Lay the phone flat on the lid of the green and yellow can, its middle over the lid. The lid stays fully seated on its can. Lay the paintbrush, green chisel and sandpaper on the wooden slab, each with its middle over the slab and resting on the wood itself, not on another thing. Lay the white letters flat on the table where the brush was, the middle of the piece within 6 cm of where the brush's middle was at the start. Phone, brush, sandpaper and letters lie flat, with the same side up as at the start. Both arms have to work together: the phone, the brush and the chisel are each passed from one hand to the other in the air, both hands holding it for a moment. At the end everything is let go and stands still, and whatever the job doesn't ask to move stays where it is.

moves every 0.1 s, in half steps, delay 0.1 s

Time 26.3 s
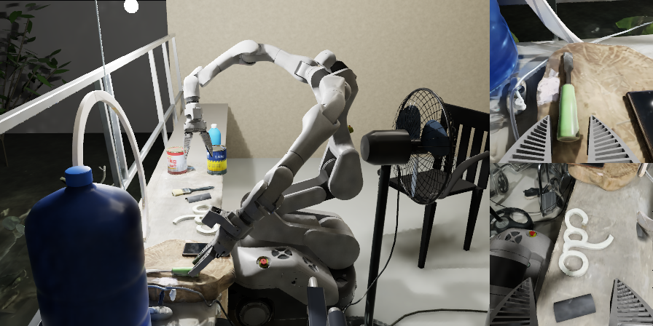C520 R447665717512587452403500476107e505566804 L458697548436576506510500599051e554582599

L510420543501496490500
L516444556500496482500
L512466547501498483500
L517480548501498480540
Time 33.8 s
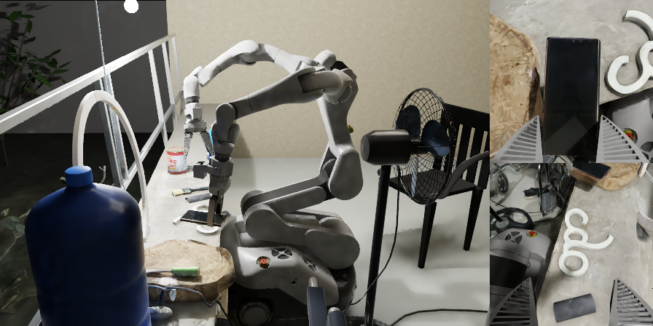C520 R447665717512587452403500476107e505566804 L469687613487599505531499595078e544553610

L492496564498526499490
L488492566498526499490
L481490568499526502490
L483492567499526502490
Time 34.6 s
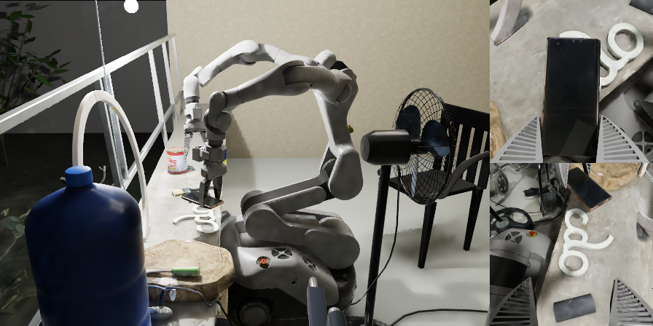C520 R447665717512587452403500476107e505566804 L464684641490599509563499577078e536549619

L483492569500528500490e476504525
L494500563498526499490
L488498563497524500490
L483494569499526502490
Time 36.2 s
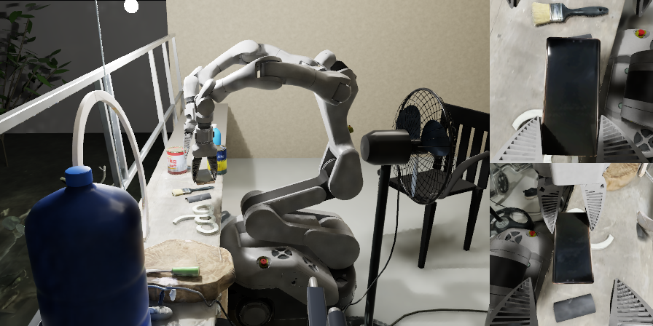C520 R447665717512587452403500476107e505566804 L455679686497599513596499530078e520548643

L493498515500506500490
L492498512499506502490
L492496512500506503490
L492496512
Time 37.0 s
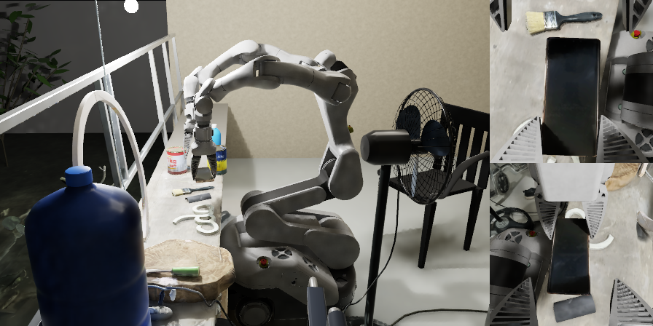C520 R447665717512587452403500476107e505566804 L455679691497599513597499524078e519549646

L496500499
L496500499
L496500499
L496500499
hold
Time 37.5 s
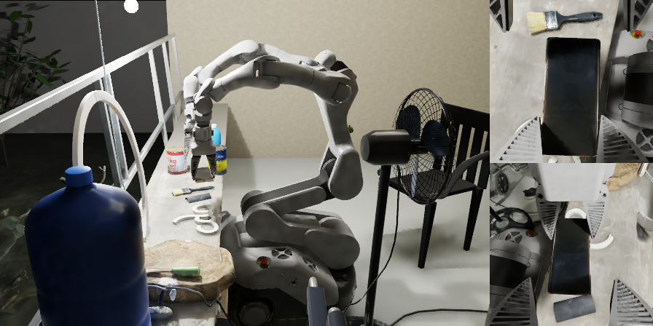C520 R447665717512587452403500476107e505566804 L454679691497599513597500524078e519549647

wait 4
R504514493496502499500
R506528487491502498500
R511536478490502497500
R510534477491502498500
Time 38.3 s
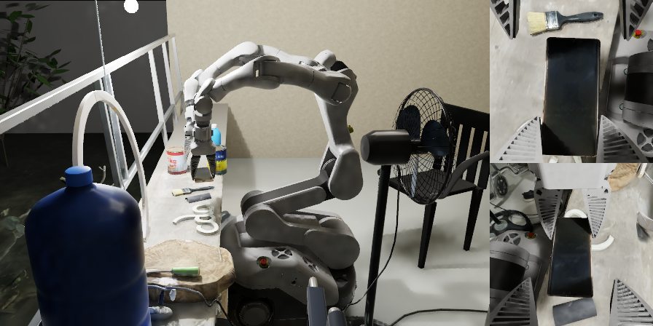C520 R448668716512585449403500477107e505568805 L454679690497599513597500524078e519549646

R508530481494500498500
R508524481
R505516485496500499500
R503512487
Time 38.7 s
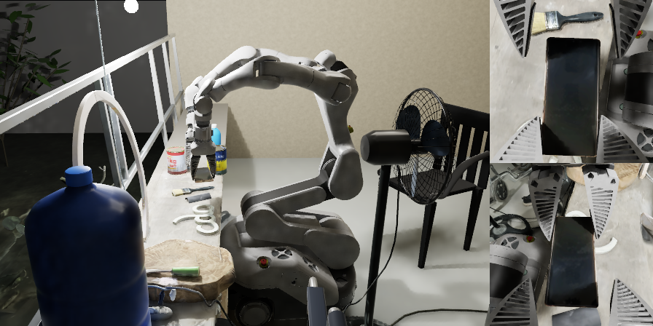C520 R449674713513584447403501477107e504573804 L454679690497599513597500524078e519549646

R502510488
R502508488
R500508487
R500508487
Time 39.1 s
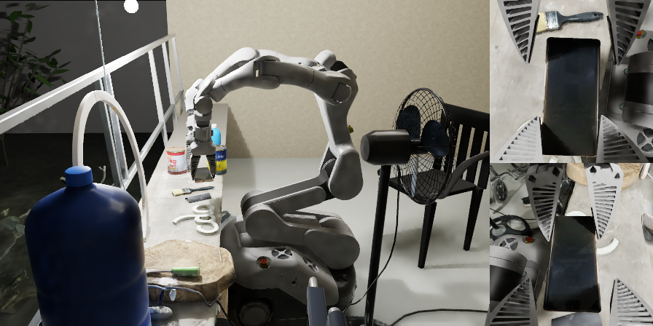C520 R449676711513583446403500478107e503574804 L454679690497599513597500524078e519549646

R501504490
R502502491
R501502490
R502502491500500500460
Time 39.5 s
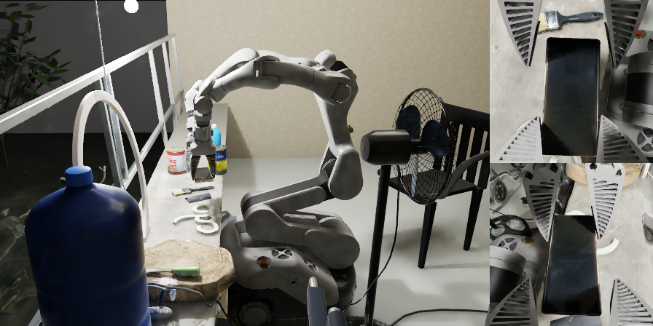C520 R449678711513583446403500478107e503575804 L454679690497599513597500524078e519549646

R501500493500500500460
R500498494499500502460e502508504
R500498494499500502460e502508504
R501498496498500499460
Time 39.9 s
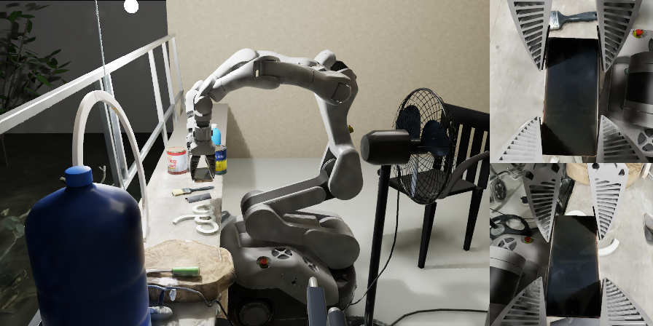C520 R450678710513583446403500477078e503576803 L454679690496599513597500524078e519549646

R501498496498500499460
hold
hold
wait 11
L502498501501502498526
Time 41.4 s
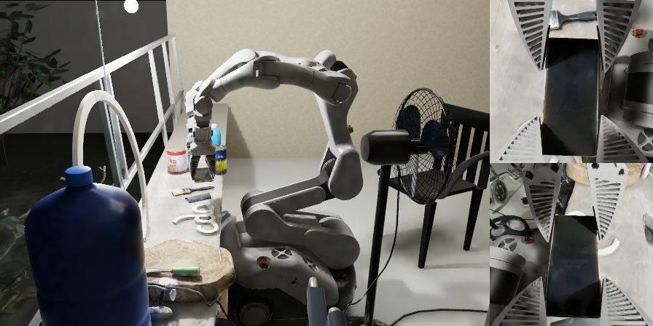C520 R450678710513583446403500478078e503576804 L454679690497599513597500524078e519549646

L502498501501502498526
L497500497499500502517
L497500495
hold
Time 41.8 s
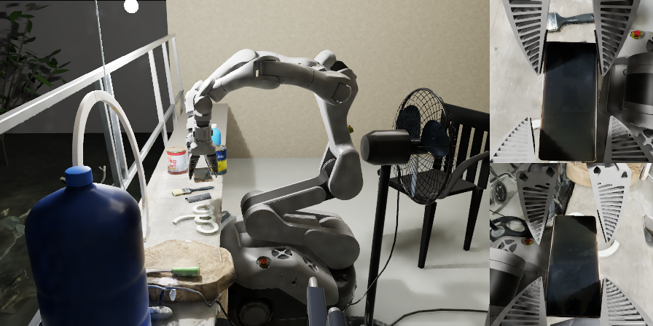C520 R450678709513583445403500478078e503577804 L454678691497599514597500523102e519549646

hold
hold
R496498520 L501498490506500502500
R492496538 L501494483512500502500
R491496560 L499488470517500504500
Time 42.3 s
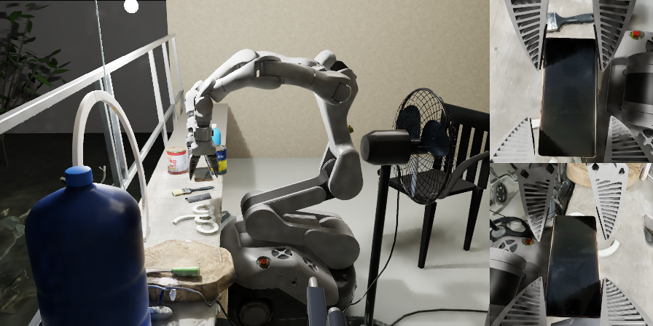C520 R450677711513582445403501478078e504577805 L454678690496599516597500523103e520548643

R489490572 L500486466522500505500
R491488572 L500484466522498505500
R497490571500502503490 L501484464522498505500
R500490574502504501490 L503482463523500507500
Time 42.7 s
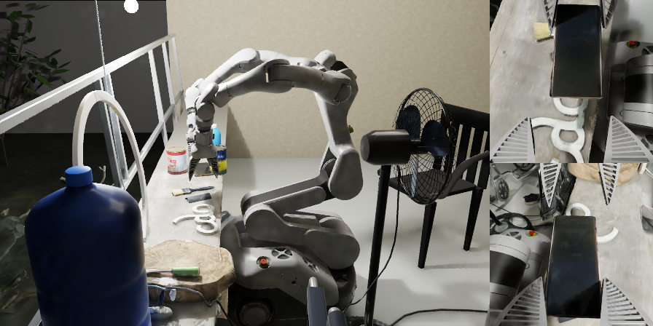C520 R449677725513583445402501478078e507576812 L455676683493595529597500523103e527549630

R499488575502506501490e531504550 L503482463523500507500
R499490547e521508534 L500488479515500505500
R505498549498506499490 L500490479513498503500
R508500565500508500490 L502488473517500504500
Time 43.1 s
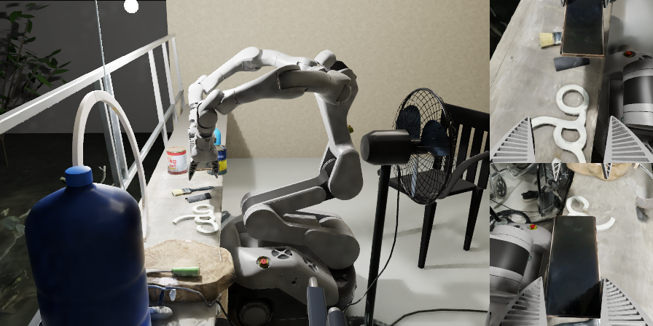C520 R449675736511583445402500481078e512576820 L455673677490591541597500523103e534552618

R506494576502510501490 L501486464522500505500e540536450
R501490545499506502490 L500492476515498505500e526528467
R499492547500506500490 L501500483509498502475
R506494563502508501490 L502496488507500501475
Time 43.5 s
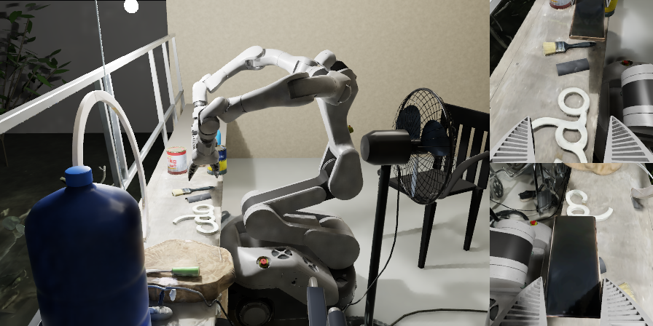C520 R450675748508583444401501486078e518575828 L455671672488585551597500523095e540557611

R507492575502510501490 L500496484509500502490
R501490545499508502490 L499500489
R504494548500506500490 L501502493
R508496565502508501490
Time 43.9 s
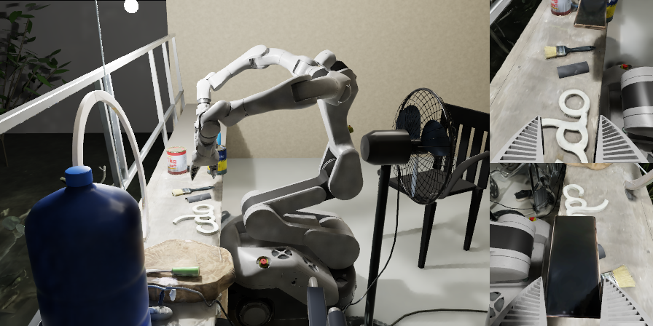C520 R452674759505583444400501492078e524575834 L455670670487583555597500523076e541558610

R507494575502510501490
R504490545499506502490e531512522
R505492546499506502490e531514522
R512500563500510500490
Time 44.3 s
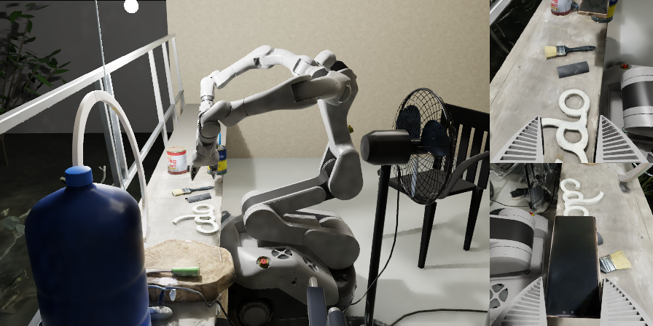C520 R453673771501583444400500497078e531577839 L455670670487583555597501523076e541558609

R513498574501510498490
R504492545500506500490
R501494548502508501490
R508498565502508501490
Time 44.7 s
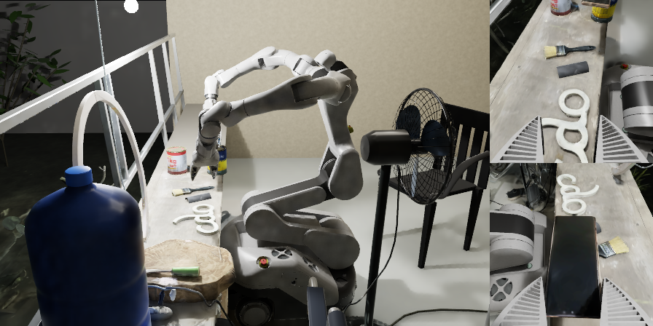C520 R455673782499583444400501503078e538579842 L456670670487583555597500523076e541558609

R510496574500510500490
R504496548499508502490
R504496548500508503490
R509498563502508501490e525492508
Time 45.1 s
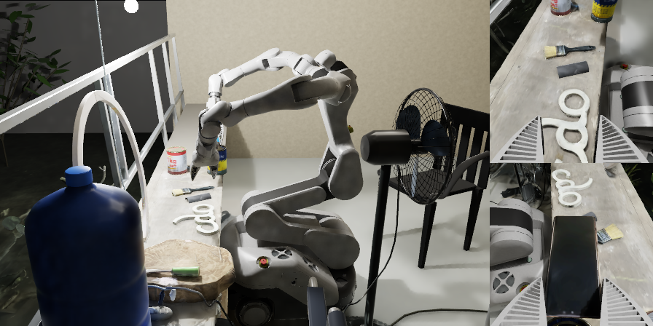C520 R457673793495583444400501509078e544581845 L456670670487583555597500523076e541558609

R509496573500510500490e525494508
R491480542500506506490
R499492544500504503490
R511502562500506500490
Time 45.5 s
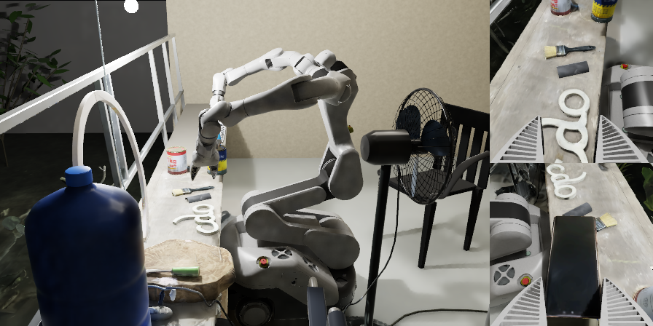C520 R459673805492583444401500514078e548581847 L456670670487583555597500523076e541558609

R511508573500508500490
R509506547
R507512541
R509516542
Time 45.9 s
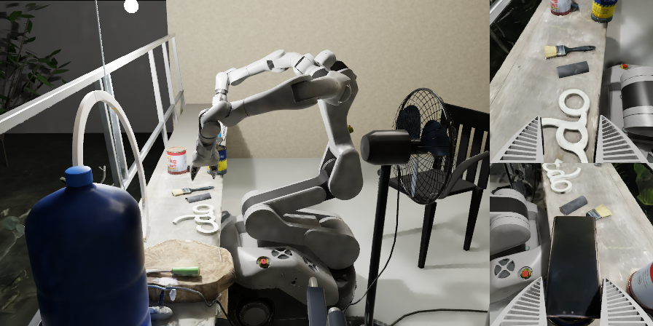C520 R461673816490582444402500518078e550583847 L456670670487583555597500523076e541558609

R509516539
R508514531
R506508518e493492499
R504510511e493490499
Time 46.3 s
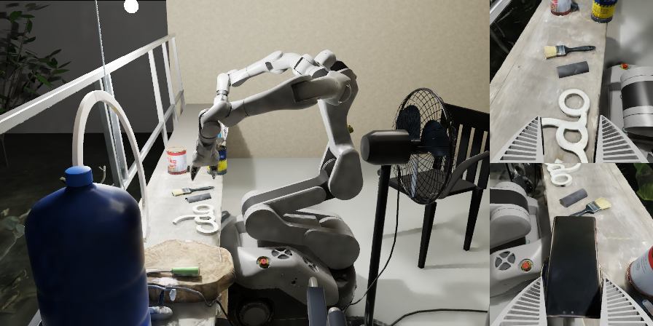C520 R462676822490583444402500518078e549584847 L456670670487583555597500523076e541558609

R494506510
R498512509
R502514507
R499510507
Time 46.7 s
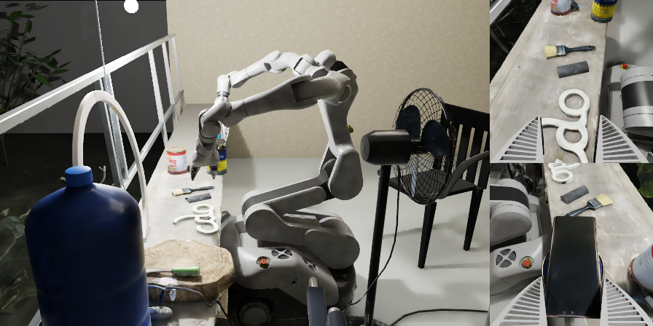C520 R463678824490583445402500517078e548584846 L456670670487583555597500523076e541558609

R498508506
R499508504
R499510502
R497506500
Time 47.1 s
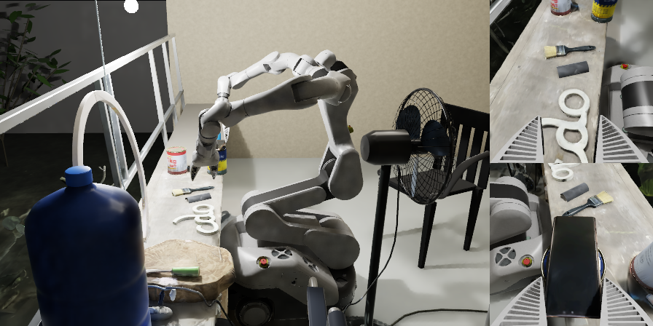C520 R463680825491583445402500517078e547584846 L456670670487583555597500523076e541558609

hold
R497498500
R496498499
R497498500
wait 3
R500504500
R500510500
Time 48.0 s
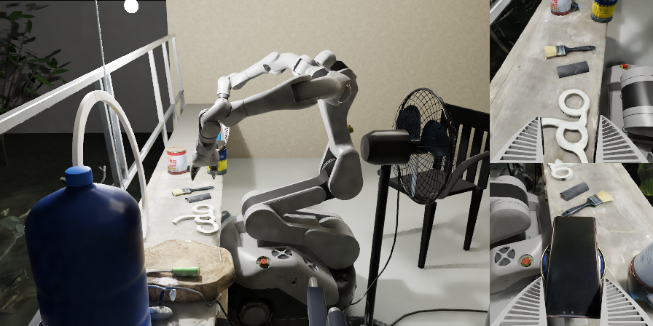C520 R463681825490583445402500518078e547585846 L456670670487583555597500523076e541558609

R500510500
R502506501
R502502501501500498527
R503502500501500498527
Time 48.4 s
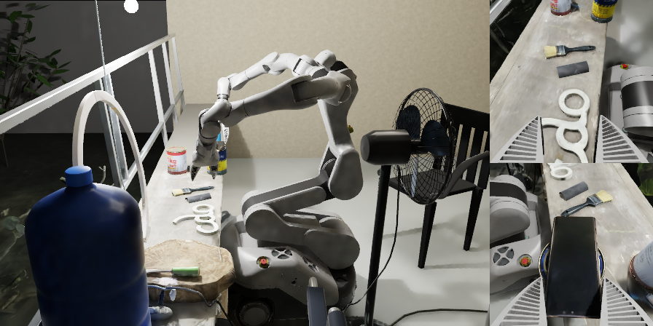C520 R462682825490583445402500518079e546585846 L456670670487583555597500523076e541558609

R503502500501500498524
R504504501501500498505
R505506504
R503504503
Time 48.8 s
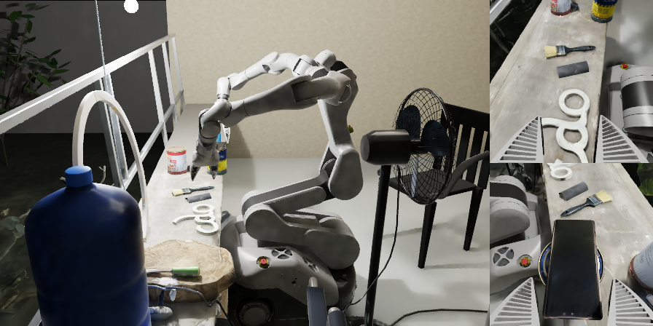C520 R462682825490583445402500518102e547585846 L456670670487583555597500523076e541558609

R503502503
R503484500
R500464497
R487442466
R482434438
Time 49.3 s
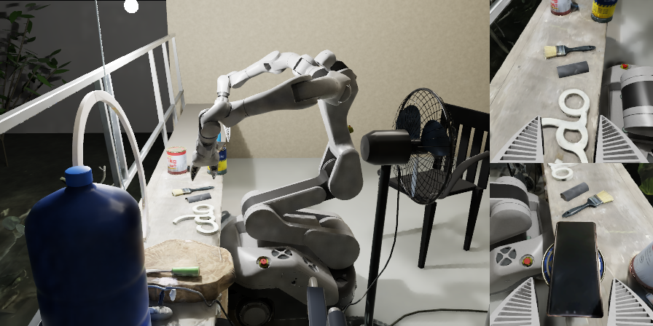C520 R463678824491583446402501518102e548583846 L456670670487583555597500523076e541558609

R471446426499504502500
R469466426499506502500
R476482430500506497500
R485488456
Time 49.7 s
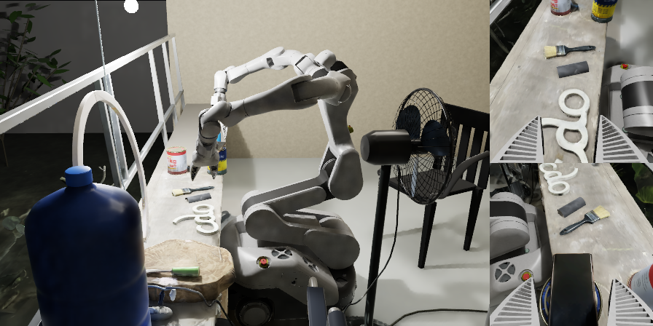C520 R459671810490583446402502521102e550579847 L456670670487583555597500523076e541558609

R486498454501510496460
R480504438501518496460
R481504426502520494460
R491500455501510496481
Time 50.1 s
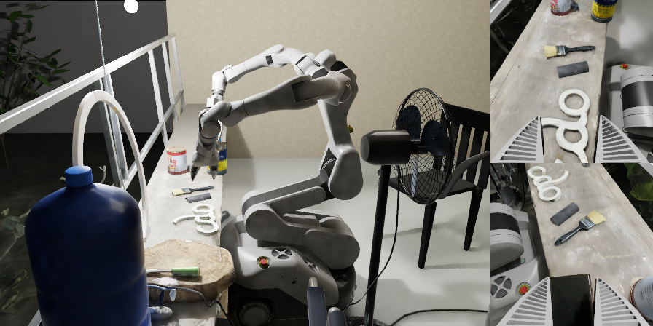C520 R455672800487585448405505530054e548576846 L456670670487583555597500523076e541558609

R492506457503512497491e496506499
R485518440503524497500e494508498
R498528438501524493500
R498528441502522494500
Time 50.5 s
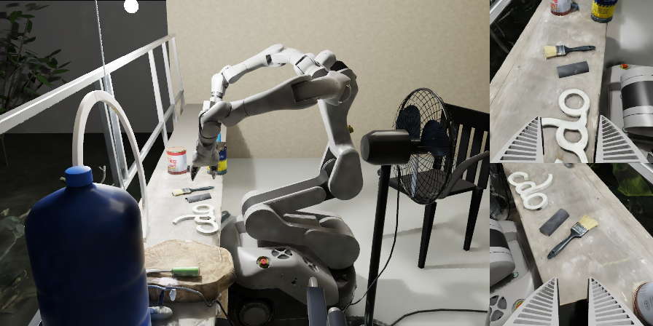C520 R451673789482586452410505543040e546576846 L456670670487583555597500523076e541558609

R494530437505526497500
R501528446504522495500
R503532447504520495500
R497536439505526497500
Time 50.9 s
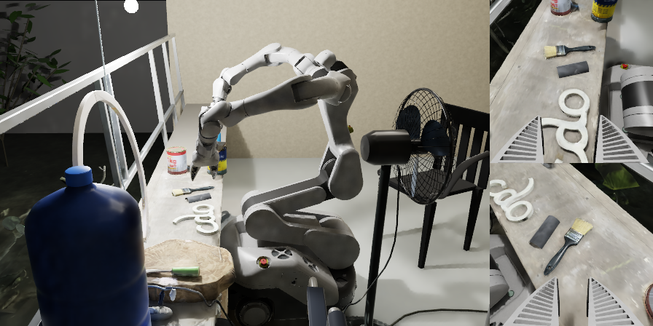C520 R448678778475587458419505559040e542574844 L456670670487583555597500523076e541558609

R506536450504520495500
R509540452504520495500
R498542443504528495500
R503538453504520495500
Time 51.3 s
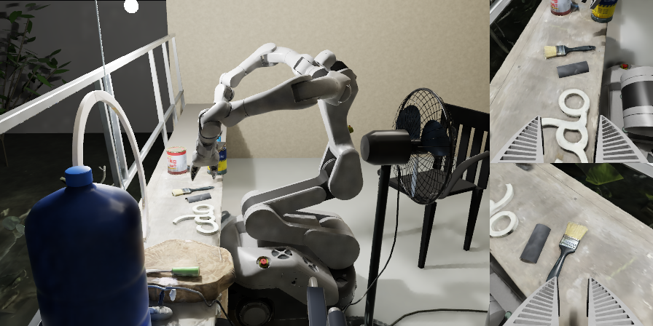C520 R446684768468588466432504573040e534574840 L456670670487583555597500523076e541558609

R504542456503520497500
R499544449503524500500
R504542456503520497500
R507540464503516497500
